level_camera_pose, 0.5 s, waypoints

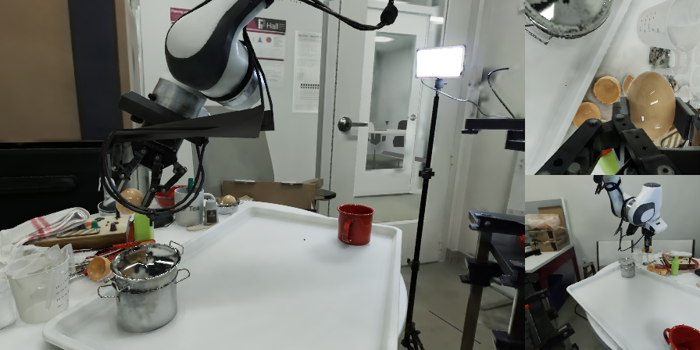R -235 156 555, -43 89 -13, -89 -44 -7, 43. Camera 323, 0 20 98, 100 -1 0
R441539389457589487411456493043

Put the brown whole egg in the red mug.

R491535409474596492404474491003
